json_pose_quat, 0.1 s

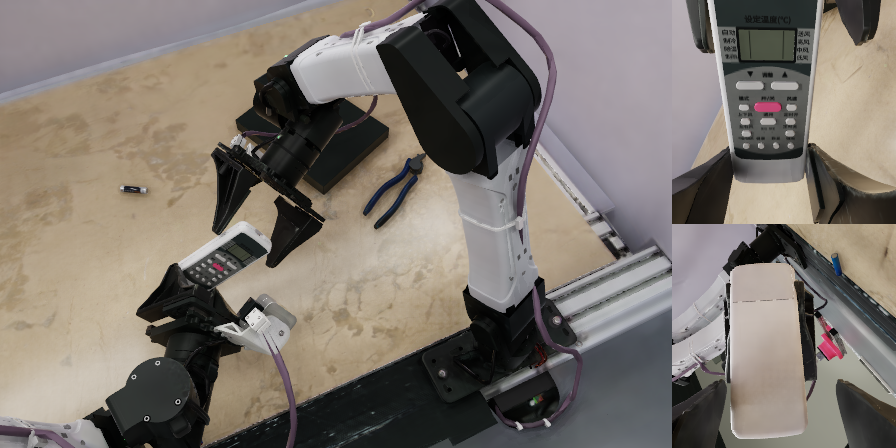R 218 -54 145, -40 84 -37, -37 -52 -77, 80. L 202 24 118, 87 -48 -10, -37 -49 -79, 54. Camera -133 -23 731, 48 -20 -86, -41 -91 -1
{"right": {"position": [0.218, -0.054, 0.145], "rotation": [0.489, -0.826, 0.059, 0.275], "gripper": 0.080}, "left": {"position": [0.202, 0.024, 0.118], "rotation": [0.137, -0.561, 0.485, -0.657], "gripper": 0.054}}

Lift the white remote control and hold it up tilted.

{"right": {"position": [0.214, -0.052, 0.155], "rotation": [0.508, -0.816, 0.054, 0.270]}, "left": {"gripper": 0.042}}
